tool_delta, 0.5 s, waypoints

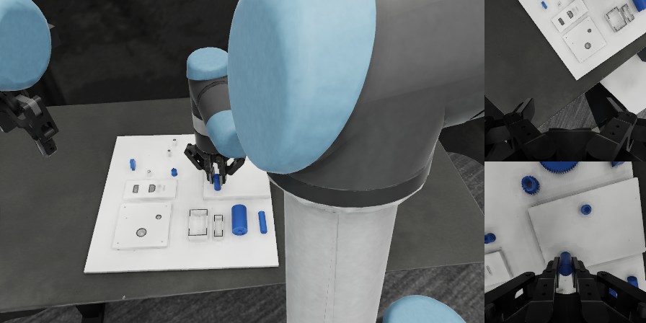R -54 665 567, 0 100 0, 98 0 -22, 15. L -312 405 420, 0 100 2, 84 1 -54, 85. Camera 726, 0 74 68, 100 0 0

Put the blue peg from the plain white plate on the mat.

R501500460500500500485 L500500500
